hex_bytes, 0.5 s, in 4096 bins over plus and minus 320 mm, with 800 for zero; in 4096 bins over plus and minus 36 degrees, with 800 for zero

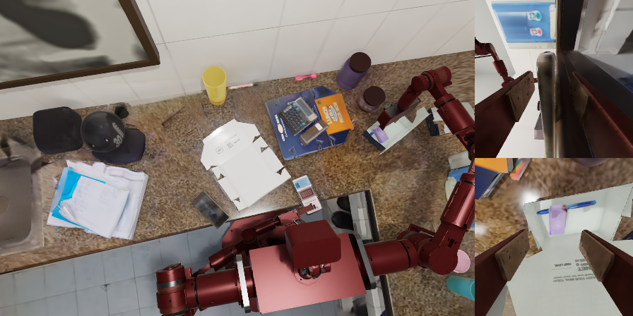R 626 1207 423, 9 99 -14, 86 -1 51, 55. L 303 1341 80, 92 0 39, 0 100 0, 38. Camera 1345, 0 98 22, 100 0 0

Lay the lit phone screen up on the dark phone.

8008008008008008004137FC7FC826800800800836
